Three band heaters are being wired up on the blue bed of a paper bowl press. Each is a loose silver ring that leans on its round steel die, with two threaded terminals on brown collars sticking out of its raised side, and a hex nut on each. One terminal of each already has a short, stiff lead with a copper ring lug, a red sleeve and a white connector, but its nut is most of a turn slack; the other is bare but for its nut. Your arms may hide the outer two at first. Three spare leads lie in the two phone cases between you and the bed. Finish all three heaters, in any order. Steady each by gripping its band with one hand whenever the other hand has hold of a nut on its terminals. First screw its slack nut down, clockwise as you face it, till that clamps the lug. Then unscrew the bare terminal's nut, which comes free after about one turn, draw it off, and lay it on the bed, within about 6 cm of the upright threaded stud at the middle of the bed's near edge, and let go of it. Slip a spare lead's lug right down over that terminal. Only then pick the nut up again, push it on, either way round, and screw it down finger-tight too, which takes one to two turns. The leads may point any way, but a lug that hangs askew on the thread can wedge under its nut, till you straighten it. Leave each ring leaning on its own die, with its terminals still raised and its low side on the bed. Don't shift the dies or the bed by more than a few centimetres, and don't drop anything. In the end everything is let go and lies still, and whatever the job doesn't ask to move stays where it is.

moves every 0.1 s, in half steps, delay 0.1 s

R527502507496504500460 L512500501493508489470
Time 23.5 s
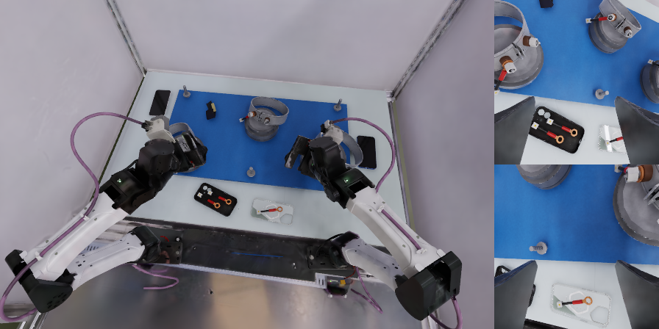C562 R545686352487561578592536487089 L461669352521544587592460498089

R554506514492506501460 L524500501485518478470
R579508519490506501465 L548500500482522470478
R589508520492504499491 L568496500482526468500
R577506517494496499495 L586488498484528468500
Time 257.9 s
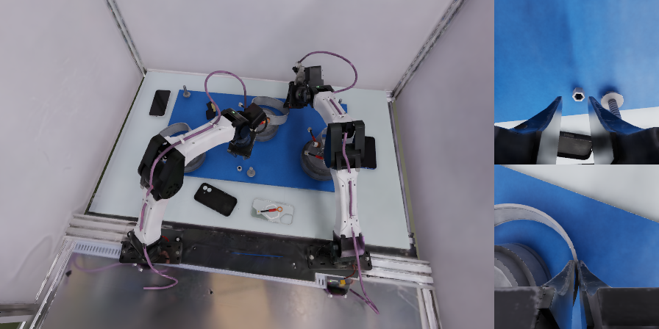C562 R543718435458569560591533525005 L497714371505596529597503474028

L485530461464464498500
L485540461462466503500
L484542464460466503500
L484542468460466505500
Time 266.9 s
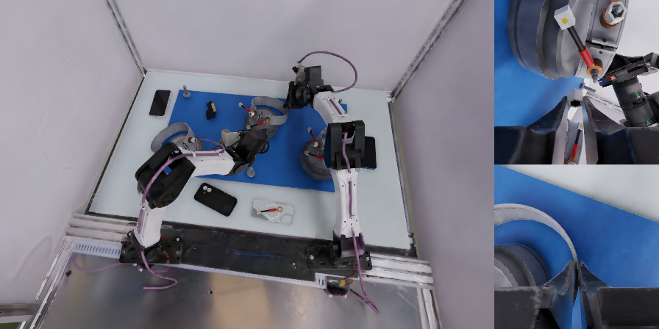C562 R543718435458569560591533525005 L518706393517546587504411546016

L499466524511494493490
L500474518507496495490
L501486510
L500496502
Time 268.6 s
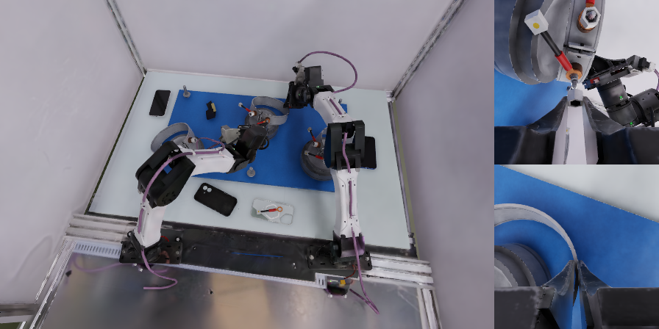C562 R543718435458569560591533525005 L519702397516541590500409542015

L509504511500500500490
L509502511
L507502509
L503500508
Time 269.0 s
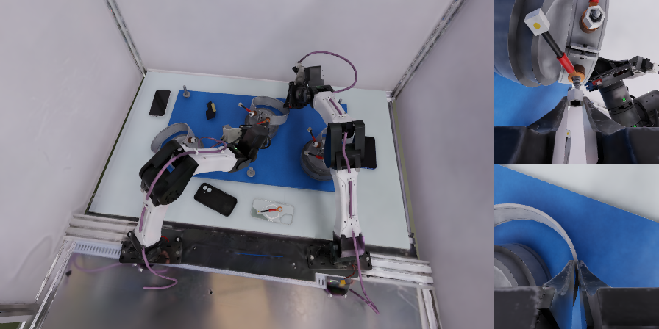C562 R543718435458569560591533525005 L520703398516541590500409542015

L501498510
L503496510
L503496510502498498490
L505494507
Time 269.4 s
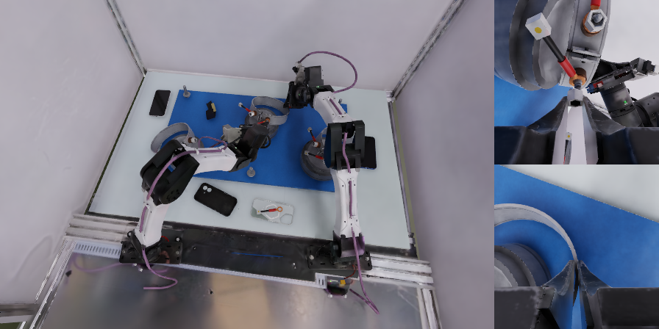C562 R543718435458569560591533525005 L519704399515541590500409542015

L505494505
L505494505
L502494504
L502494504
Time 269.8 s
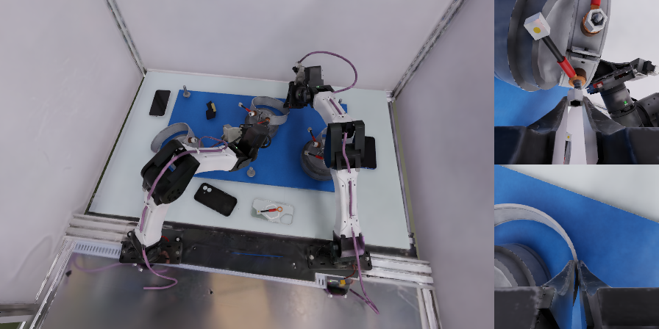C562 R543718435458569560591533525005 L520704399515541590500409542015

L502494504
L502496502
hold
hold
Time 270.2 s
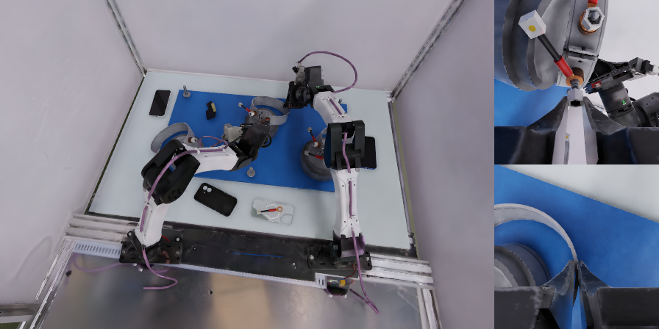C562 R543718435458569560591533525005 L520703400515541590500409541015

hold
L500498504
L503496508502500498490
L512498503500506496490
L520500498499512494490
L511512495494510499490
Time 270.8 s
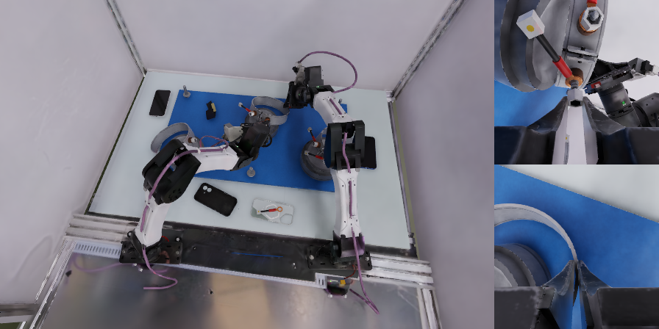C562 R543718435458569560591533525005 L521704400516541590499409541015

L503524492490508503490
L488520499495498509490
L473516507499490512490
L475500513505488505490
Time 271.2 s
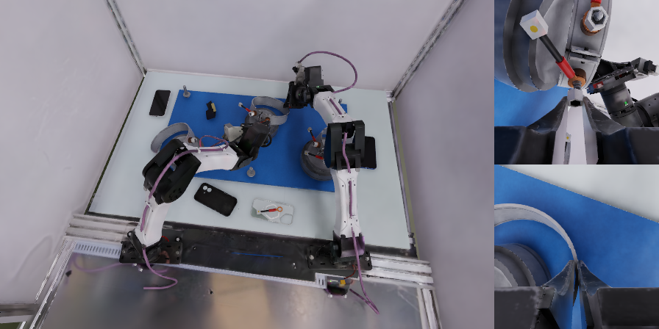C562 R543718435458569560591533525005 L520704400515541590500409542015

L478486519510486501490
L496478517511496495490
L514476512509506489490
L523486503503514490490
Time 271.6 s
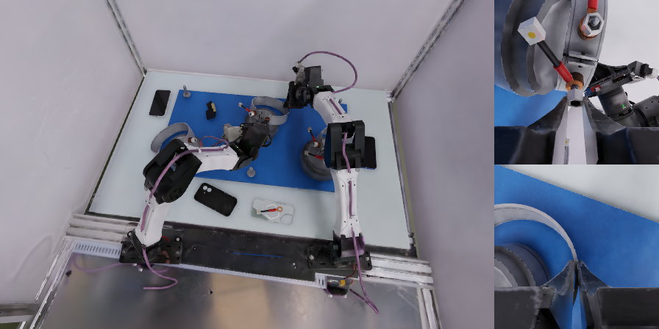C562 R543718435459569560591533525005 L520704402514539591498408540015

L529500492495520493490
L519514492492516499490
L509528491489512507490
L494524499493502511490
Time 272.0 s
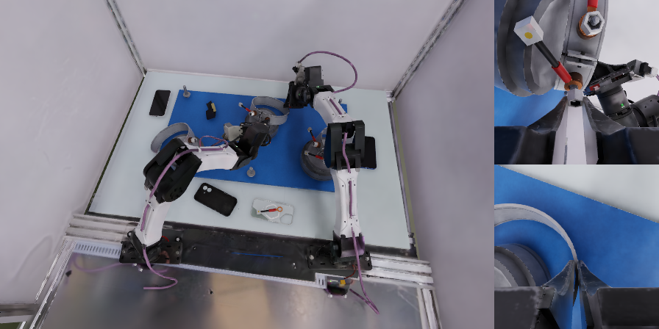C562 R543718435459569560591533525005 L521704402517540590498409541015

L484518504495494513490
L477518507497490512490
L485506510501492508490
L491496513506494501490
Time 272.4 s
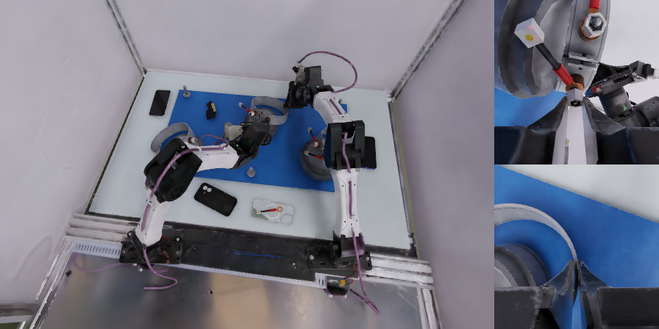C562 R543718435459569560591533525005 L521704402515541590499409541015

L495498511504498502490
L501500506502502500490
L500500502
hold
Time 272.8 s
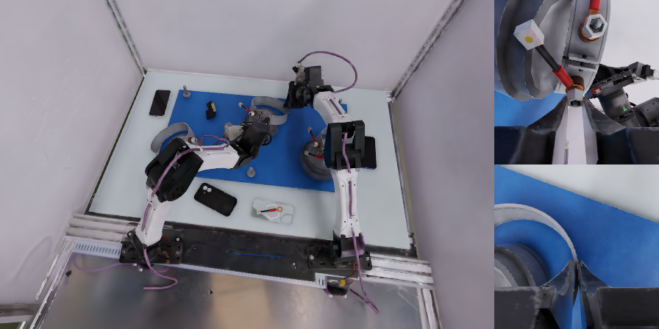C562 R543718435459569560591533525005 L521705403515540590498409541015

hold
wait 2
L500500504502510516490
L500500504506514530490
L500500504508522549490
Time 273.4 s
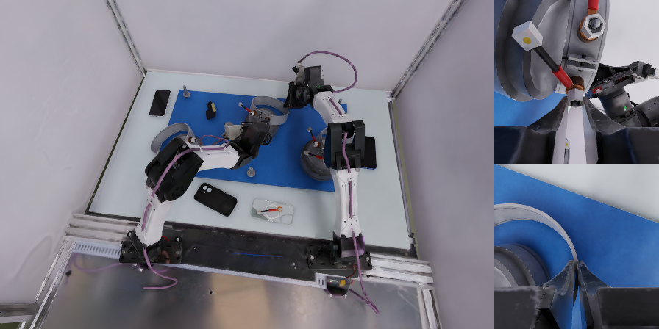C562 R543718435459569560591533525005 L521705403515539591506408539015

L500498504510528563490
L500498504511532573490
L500498502512534579490
L498496502512534581490
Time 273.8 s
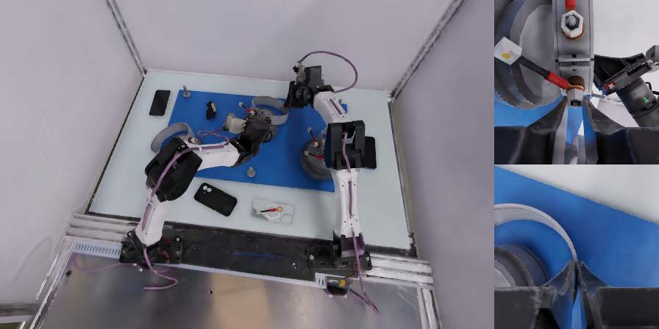C562 R544718436459568560591533525005 L521705403515539591541414531015

R498500496 L500496502512536581490
L500496502512536583490
L500496502514536583490
L500496500514534583490
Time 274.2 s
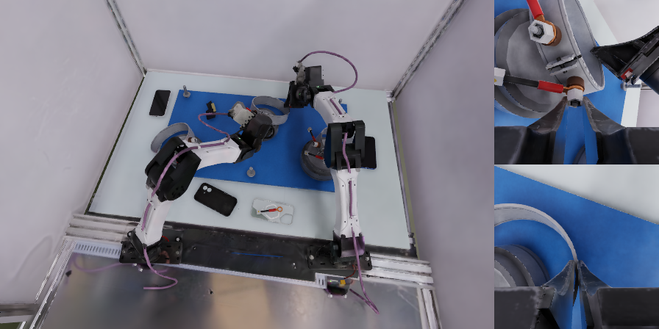C562 R544718436459568560591533525005 L521705404516540590570431518015

L500496502516534583490
L500494502516534583490
L500494502516534583490
L500494500516532583490
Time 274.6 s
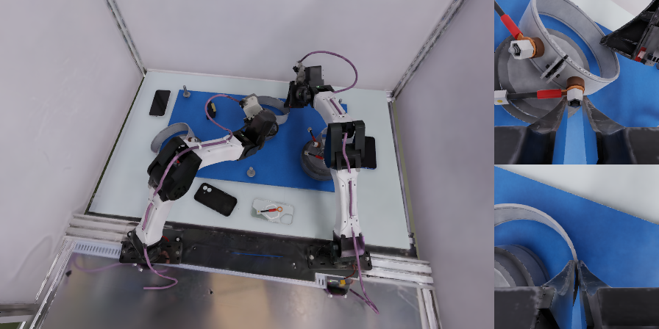C562 R544718436459568560591533525005 L522705404517541590593462500015

R498500496 L500494502516532583490
L500494502518532582490
L502492502518532582490
L502492502518532580490
